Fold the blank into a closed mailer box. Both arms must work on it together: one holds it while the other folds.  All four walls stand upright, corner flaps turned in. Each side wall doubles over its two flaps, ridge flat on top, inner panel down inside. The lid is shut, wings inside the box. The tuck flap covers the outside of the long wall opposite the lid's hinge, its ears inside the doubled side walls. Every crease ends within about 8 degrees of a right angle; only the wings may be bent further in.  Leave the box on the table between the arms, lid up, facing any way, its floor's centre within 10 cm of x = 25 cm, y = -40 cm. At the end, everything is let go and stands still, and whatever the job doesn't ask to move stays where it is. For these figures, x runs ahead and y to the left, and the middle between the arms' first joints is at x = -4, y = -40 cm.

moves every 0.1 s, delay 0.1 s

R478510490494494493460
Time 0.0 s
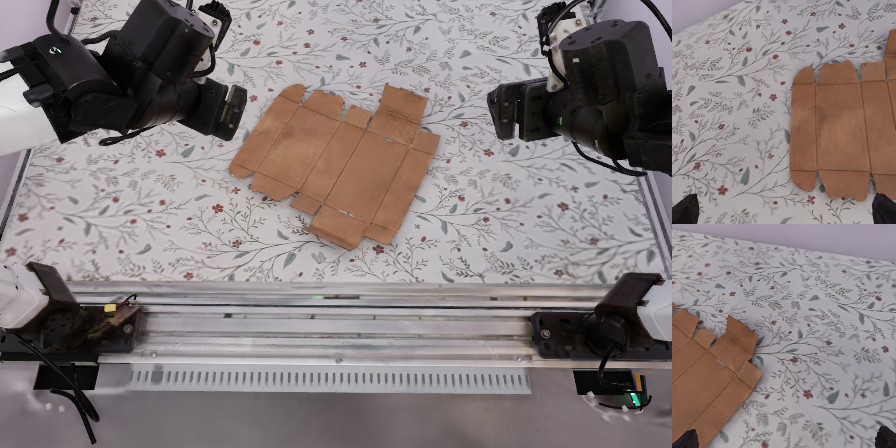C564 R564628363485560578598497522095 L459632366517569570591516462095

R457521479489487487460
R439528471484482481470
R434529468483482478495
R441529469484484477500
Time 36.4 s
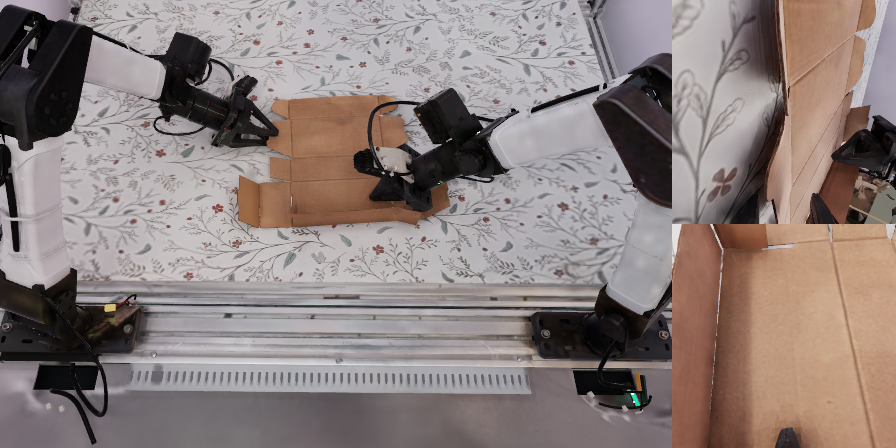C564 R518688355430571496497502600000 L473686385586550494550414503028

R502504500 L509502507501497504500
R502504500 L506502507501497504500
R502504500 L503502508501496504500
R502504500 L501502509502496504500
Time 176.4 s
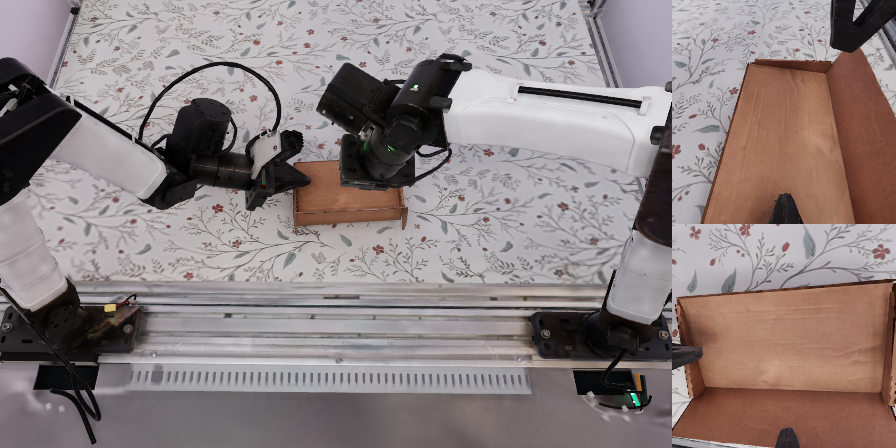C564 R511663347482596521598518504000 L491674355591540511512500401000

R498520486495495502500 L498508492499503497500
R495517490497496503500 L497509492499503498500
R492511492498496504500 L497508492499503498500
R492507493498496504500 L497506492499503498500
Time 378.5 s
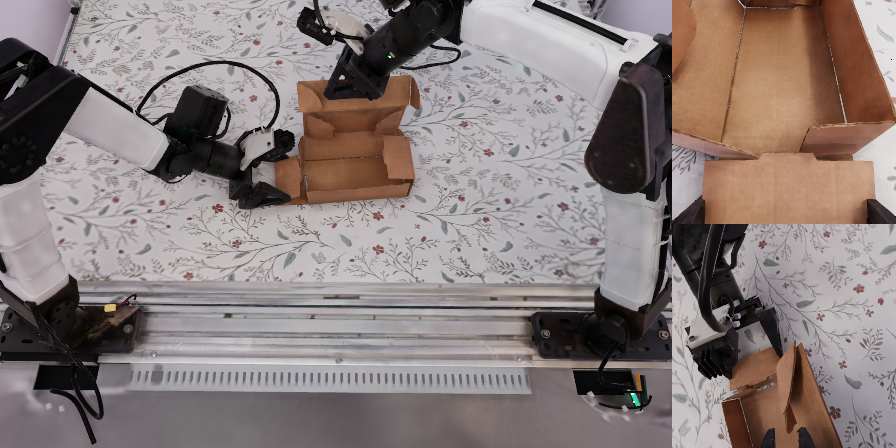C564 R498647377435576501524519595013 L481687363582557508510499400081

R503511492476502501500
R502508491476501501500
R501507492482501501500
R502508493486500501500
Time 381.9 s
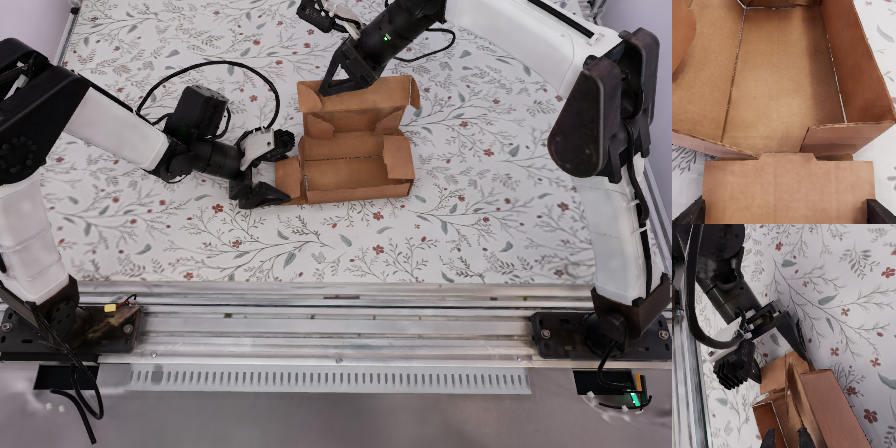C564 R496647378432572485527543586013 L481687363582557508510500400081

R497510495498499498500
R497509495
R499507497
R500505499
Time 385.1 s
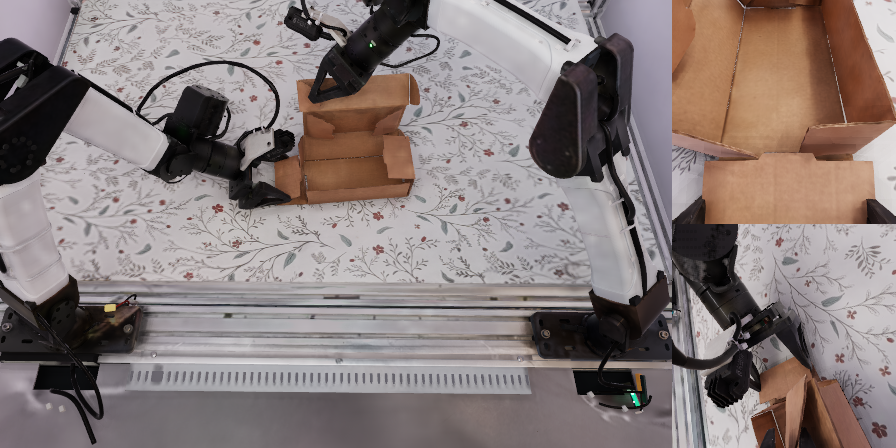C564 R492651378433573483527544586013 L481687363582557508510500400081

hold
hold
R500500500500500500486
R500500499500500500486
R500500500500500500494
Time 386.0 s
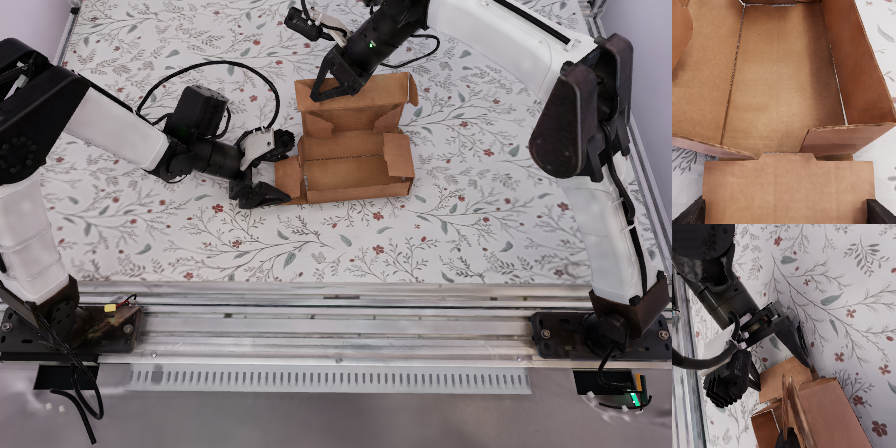C564 R492652378434573484529544585000 L481687363582557508510500400081

R499493495506517492500
R499485498509519493500
R501480503511521494500
R501479505511522495500
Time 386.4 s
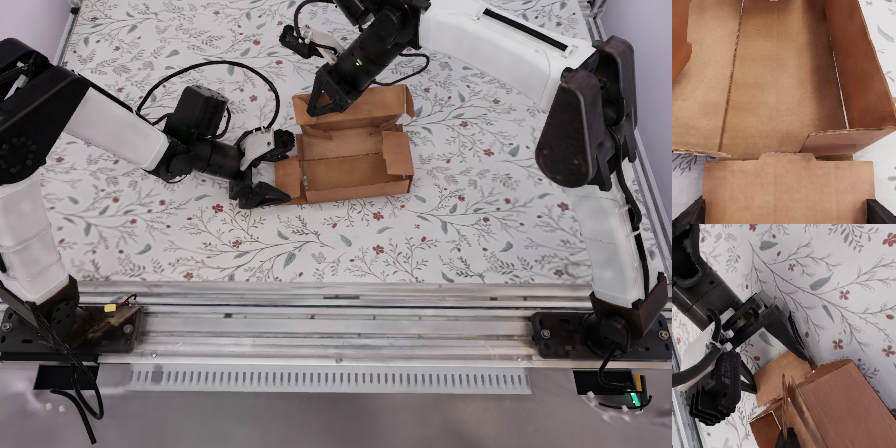C564 R491656375441580493543539581000 L481687363582557508510500400081

R501479506511523495500
R501480506511523495500
R501480506511523495500
R501481506511524496500
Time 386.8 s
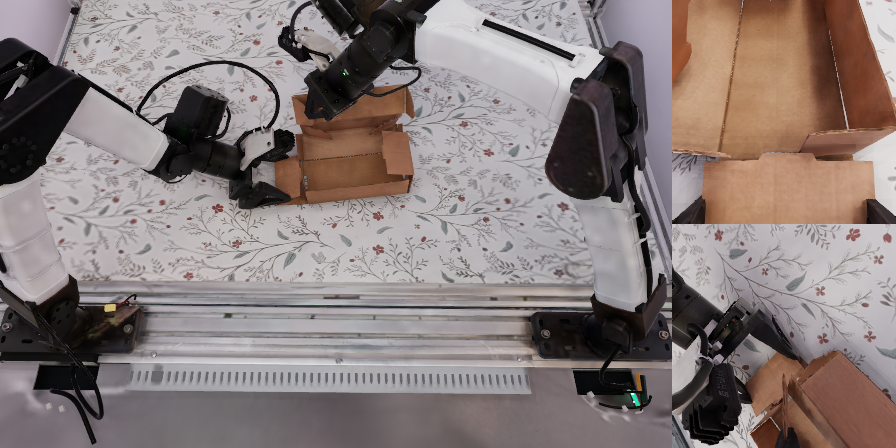C564 R490655373448585508560529574000 L481687363582557508510500400081

R502481506511524496500
R502481506511524496500
R501481506511524497500
R501480506510523498500
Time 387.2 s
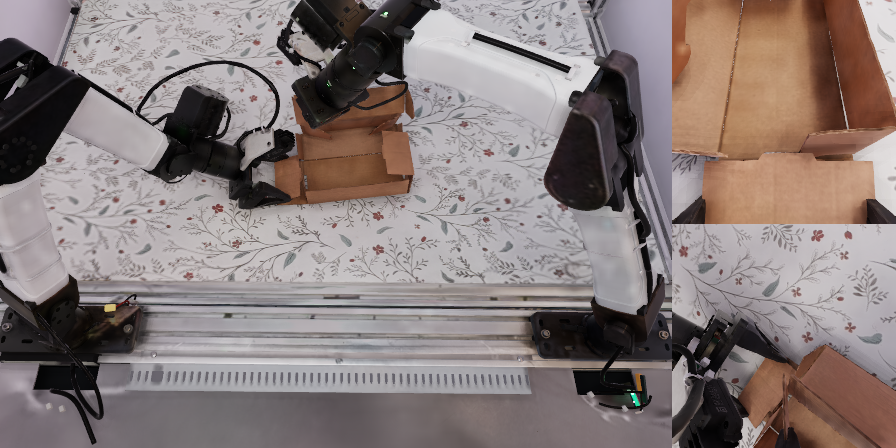C564 R489655372458588523575519563000 L481687363582557508510500400081

R501480506510522498500
R501482507509520498500
R500486508508517498500
R500492508506513499500
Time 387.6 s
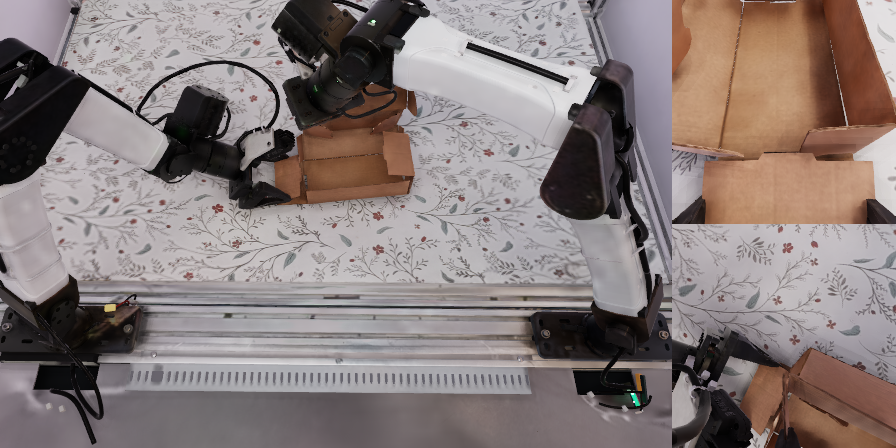C564 R489652372467587535585512551000 L481687363582557508510500400081

R501494507505509500500
R502494507504506501500
R501494506504504501500
R501494506503503501500
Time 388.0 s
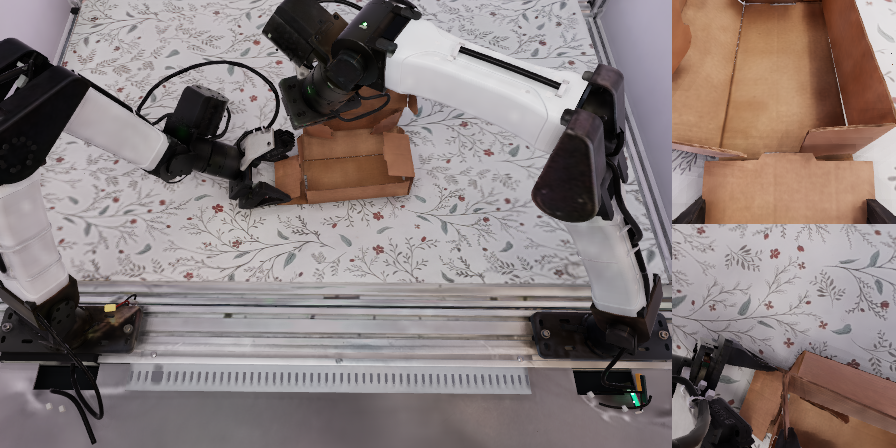C564 R489652372470587539589510545000 L481687363582557508510500400081

R501494506503503501500
R501494506503502501500
R500494505503501501500
R500495504503501501500
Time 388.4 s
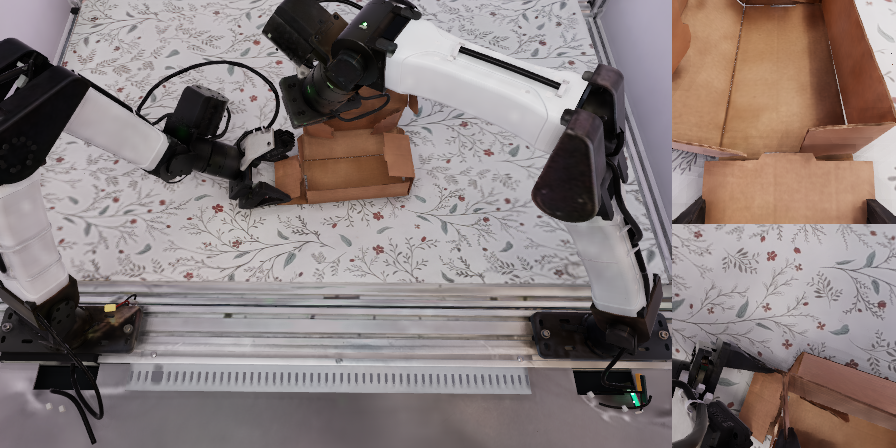C564 R489651372471587540590510543000 L481687363582557508510500400081

R500495503
R500496502
R500497501
R500497500
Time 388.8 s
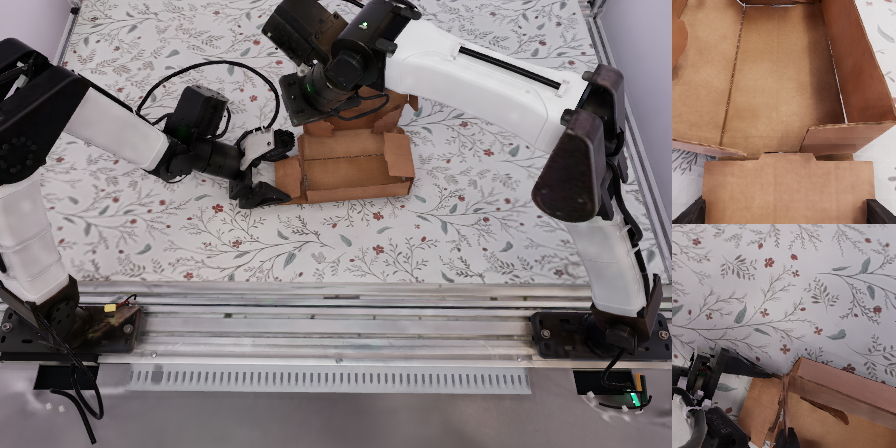C564 R489651373471586542590509543000 L481687363582557508510500400081

R500497500
R500498500
R500498499
R500498499
R500498499
R500498499
R500498499
R500497499
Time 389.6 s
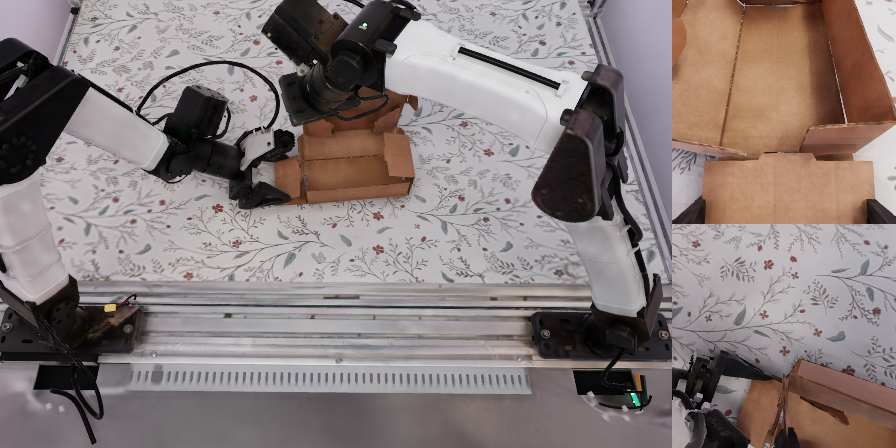C564 R489651374471586543590509542000 L481687363582557508510500400081

R500497498
R500496497501502499500
R499495496503505499500
R499494495505508498500
R499494494506510497500
R499493495507512498500
R499493498507513498500
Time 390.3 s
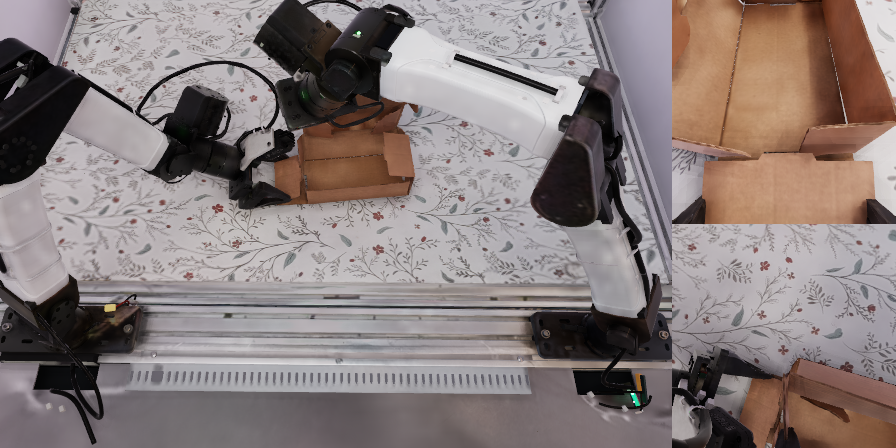C564 R488650372475585547592506538000 L481687363582557508510500400081

R499495500507513498500
R498497501507513498500
R497502501507514497500
R496505501507514497500 L498502499
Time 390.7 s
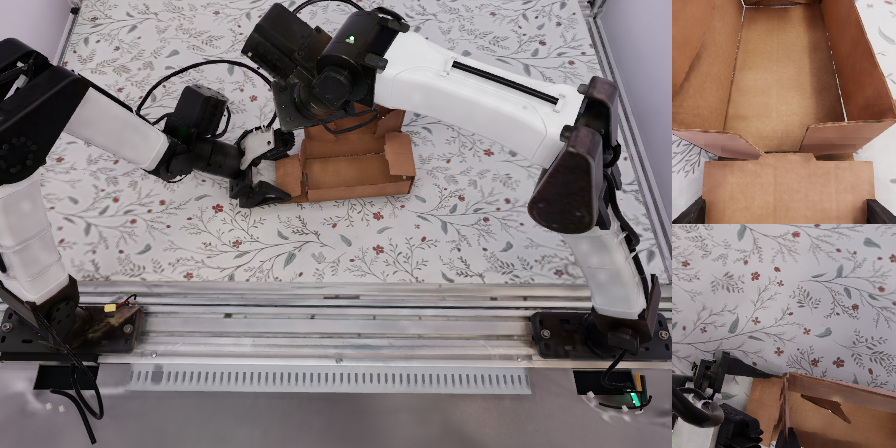C564 R489647370480582554595503530000 L482686364582556509510501400081

R496505500508514497500 L498502499
R496504500508514498500 L498502499
R497504500508514498500 L499502498
R497503500508514499500 L499502498
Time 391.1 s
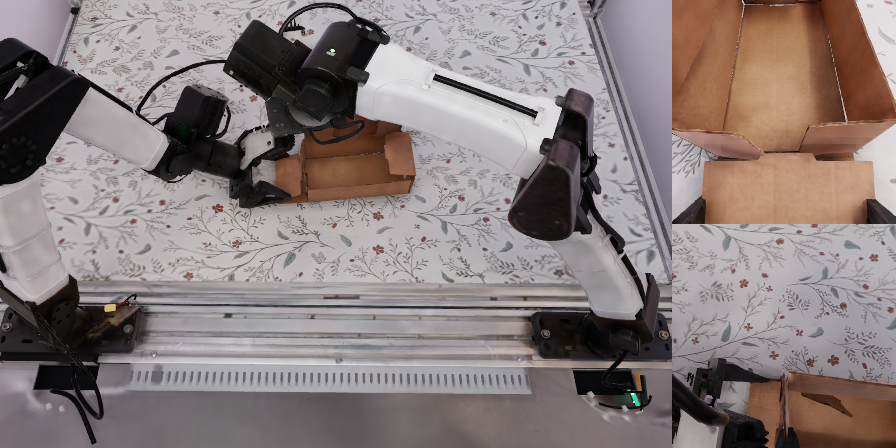C564 R488647369488579559598500520000 L482686363582556509510501400081

R498503502507511499500 L499502498
R499503502506508499500
R499503504504506499500
R499503504504504499500
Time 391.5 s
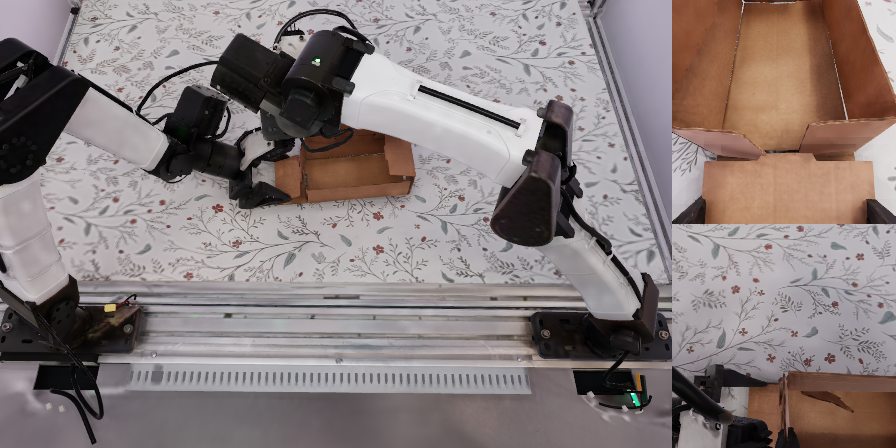C564 R487647368493578563599499513000 L481687363582557508509500400081

R498503504504504499500
R498504504504503499500
R498504504504503499500
R499504503
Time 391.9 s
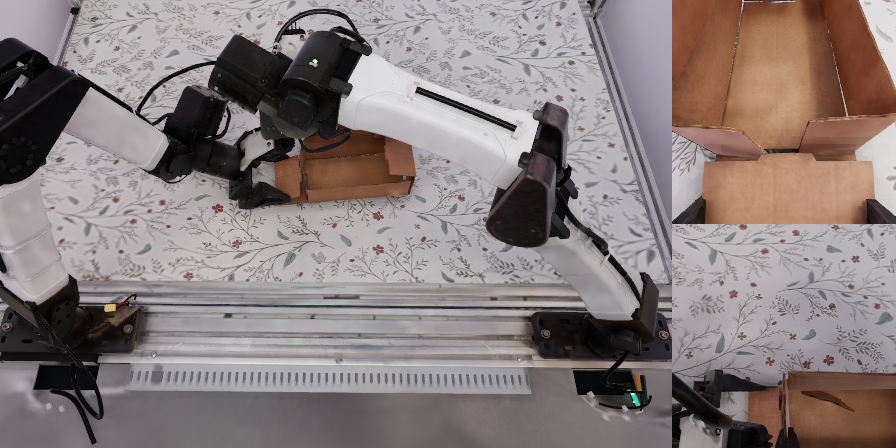C564 R487647368494576564599499510000 L481687363582557508509500400081

R500503502
R500502502
R500502501 L501499502
hold
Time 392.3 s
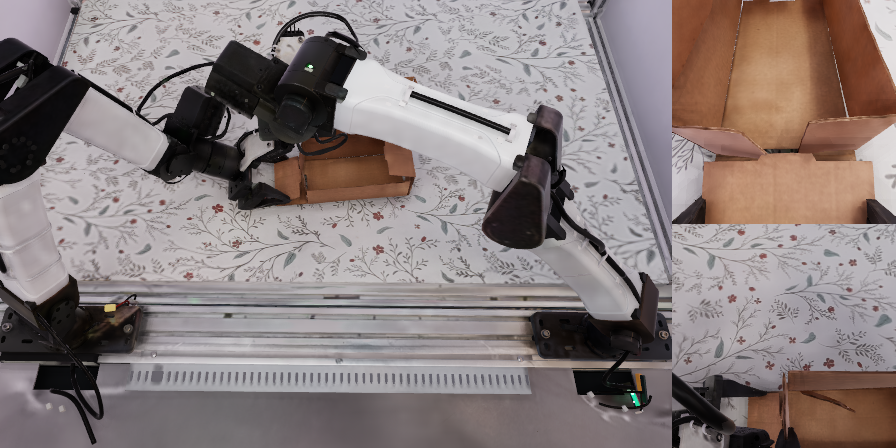C564 R487647369495575566600498509000 L481687363582557507509499400081

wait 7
R501503500
R501504499
R501505500
R501506500
R501504499
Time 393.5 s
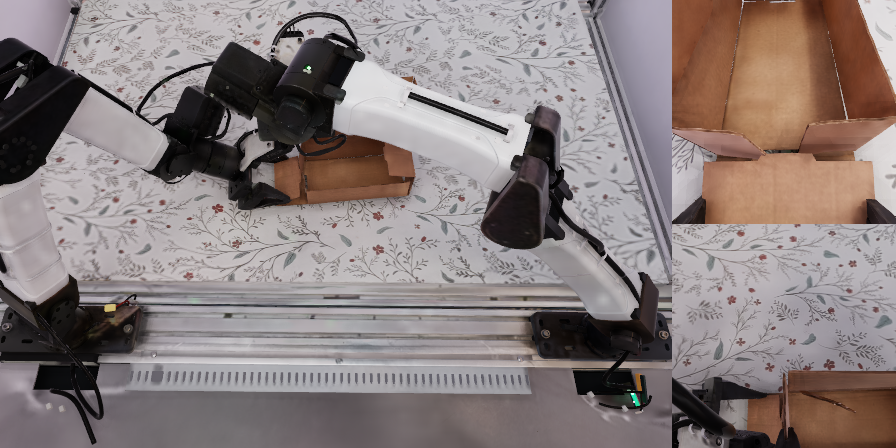C564 R487648369496574567600498509000 L481687363582557507509499400081

R501502499
R502502498
R502502498
R502502498
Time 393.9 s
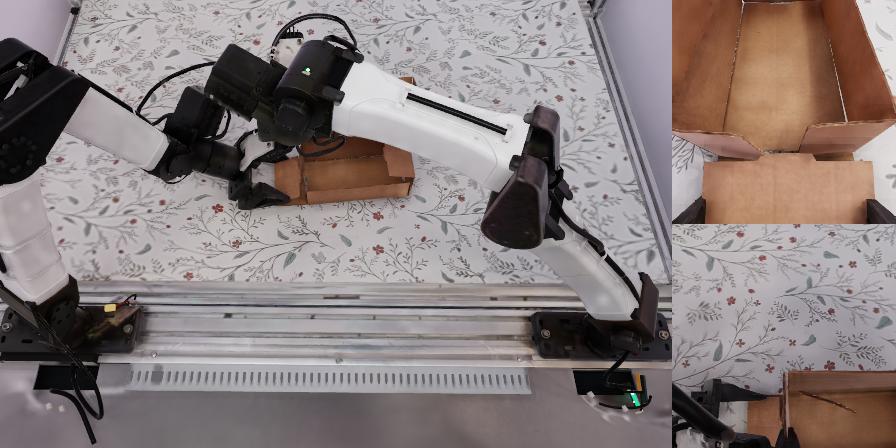C564 R486648369496574567600498508000 L481687363582557507509499400081

R502502497497498500500
R502502495496498500500
R502502495496498500500
R501501495496498500500
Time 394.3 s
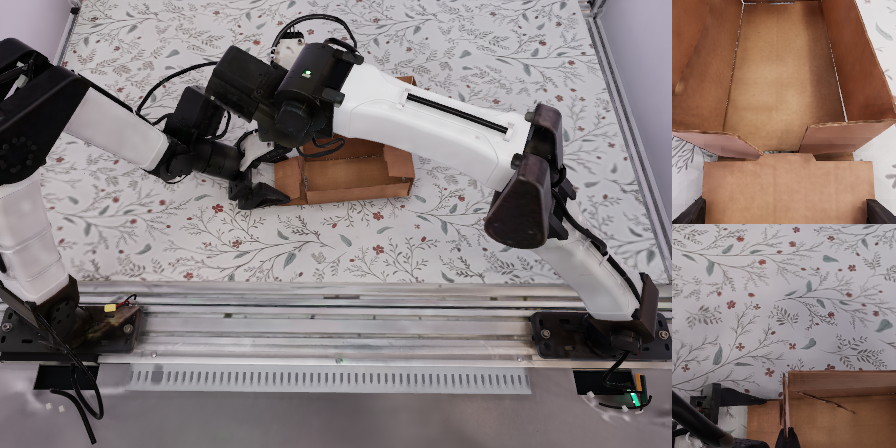C564 R486649370496573568600498508000 L481687363582557507509499400081

R501502496497499499500
R501501497
R501501497
R501501498
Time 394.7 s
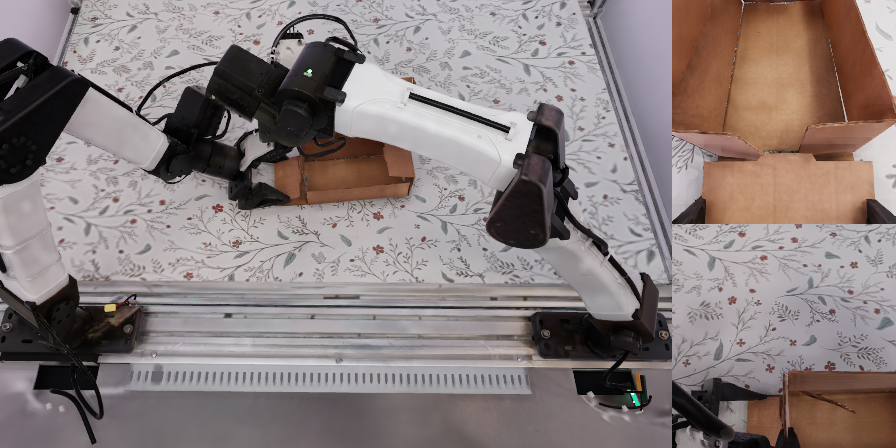C564 R487649369495574567600498510000 L481687363582557507509499400081

hold
hold
R500501502
R500501503
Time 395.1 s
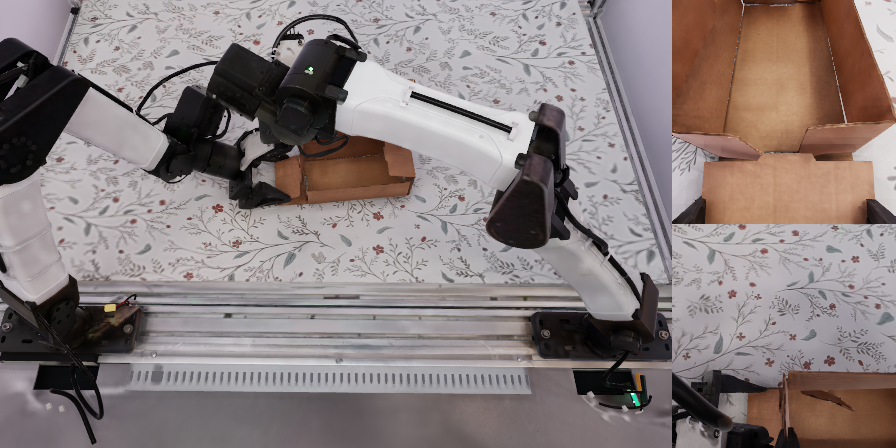C564 R487648368495576565599498510000 L481687363582557508510500400080

R499501503
R499501504 L499502498
R498501504 L499502498
R499501504502501500522 L499502498
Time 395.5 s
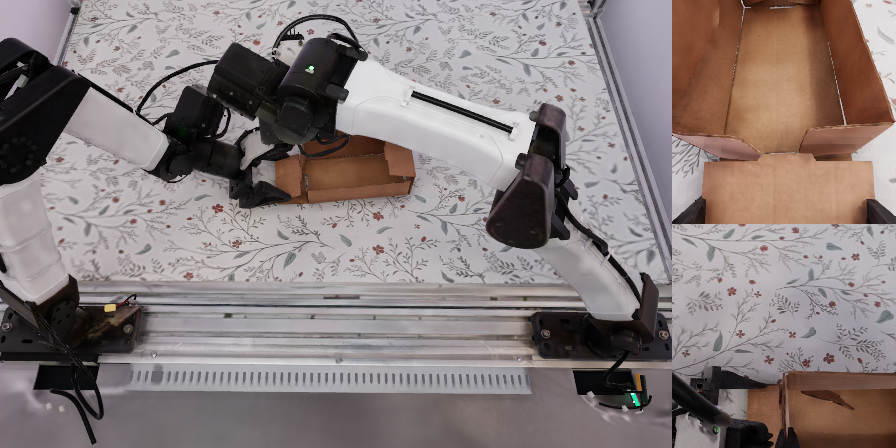C564 R487648368495576564599498511000 L482686363582556508510501400080

R499501504502501500522 L499501499
R499501503502501501518 L499501499
R499499503 L499501499
R500498502 L499501498
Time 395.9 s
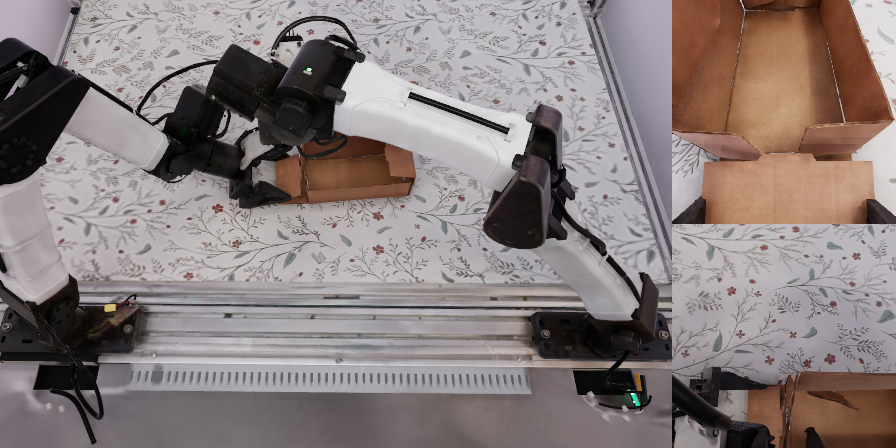C564 R486649368495576565599498510021 L482686363582556508510501400080

R502499502 L499501498
R503499500 L499501499
R502497500
R502493495
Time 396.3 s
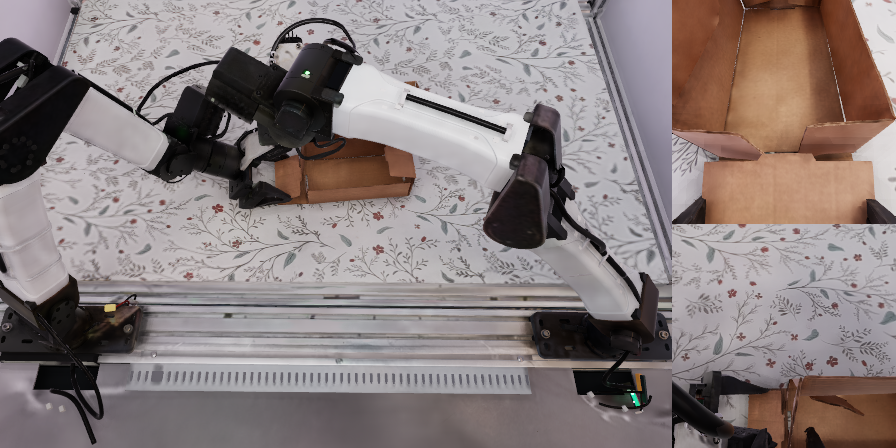C564 R486650368495576565599498510021 L481687363582557508510500400080

R502488490
R502486486
R503483482
R503480478
